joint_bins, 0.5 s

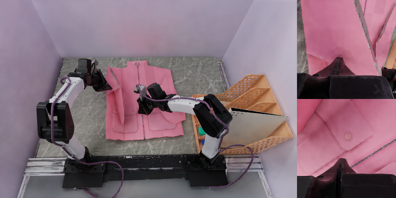R joints 42 105 58 0 -24 -2, 279 34 63, 20 73 -66, 84 -47 -27, 0. L joints -3 95 71 -31 23 -30, 387 197 148, 50 -43 -75, 17 -80 57, 0. Camera -183 16 968, 51 -3 -86, -2 -100 2

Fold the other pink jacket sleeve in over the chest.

149 136 115 157 115 83 0 128 128 128 128 128 128 0
